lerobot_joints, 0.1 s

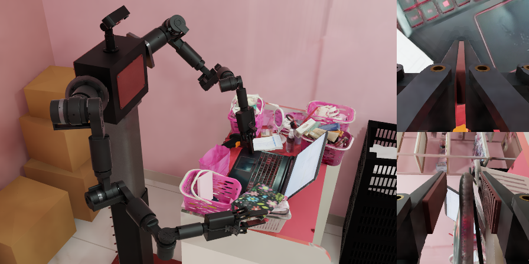R joints -83 92 146 -75 92 72 -5, 698 -343 183, 76 64 -10, -4 -11 -99, 33. L joints 45 78 -57 -87 -34 91 -37, 524 219 43, 26 -12 -96, -41 -91 1, 0. Camera 869 -1471 1321, -29 77 -56, 94 35 0
{"right_j1.pos": -82.5, "right_j2.pos": 92.3, "right_j3.pos": 145.8, "right_j4.pos": -75.4, "right_j5.pos": 91.7, "right_j6.pos": 72.3, "right_j7.pos": -4.9, "right_grip.pos": 39, "left_j1.pos": 45.4, "left_j2.pos": 78.2, "left_j3.pos": -57.3, "left_j4.pos": -87.1, "left_j5.pos": -33.6, "left_j6.pos": 90.5, "left_j7.pos": -37.0, "left_grip.pos": 0}

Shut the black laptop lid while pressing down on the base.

{"right_j1.pos": -82.9, "right_j2.pos": 91.8, "right_j3.pos": 145.0, "right_j4.pos": -75.4, "right_j5.pos": 92.4, "right_j6.pos": 71.6, "right_j7.pos": -4.8, "right_grip.pos": 40, "left_j1.pos": 45.6, "left_j2.pos": 78.2, "left_j3.pos": -57.1, "left_j4.pos": -86.8, "left_j5.pos": -33.5, "left_j6.pos": 90.2, "left_j7.pos": -36.6, "left_grip.pos": 0}
